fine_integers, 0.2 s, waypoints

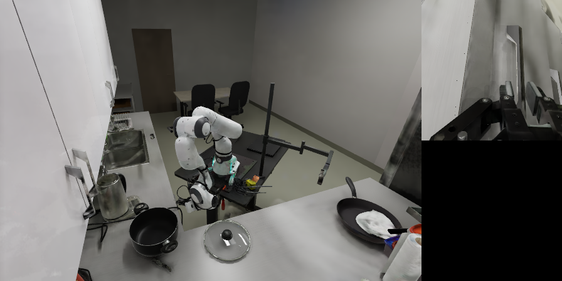R 317 -156 -56, 1 -88 -48, -57 39 -72, 22. Camera 1088 642 967, -74 -51 -45, -57 82 0
31728,-15575,-5627,7407,-23641,14012,2182

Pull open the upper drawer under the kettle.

31646,-16459,-7205,7017,-23769,14480,2144
